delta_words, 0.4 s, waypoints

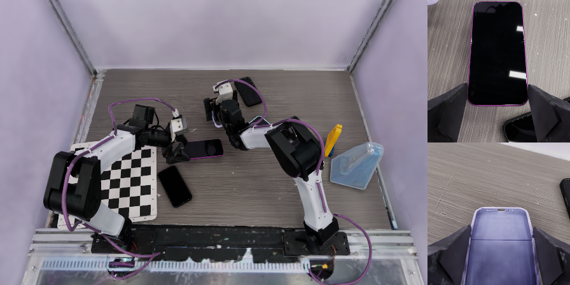R -8 873 675, -30 22 93, 95 -2 31, 75. L -117 859 471, 84 52 13, 18 -5 -98, 72. Camera 956, -2 87 50, 100 2 0

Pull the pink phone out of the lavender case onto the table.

R right 2 down 19 away 40 tipnear 3 cw 15 close 40 L right 20 down 52 away 18 tipaway 4 ccw 4 tipright 7 close 16
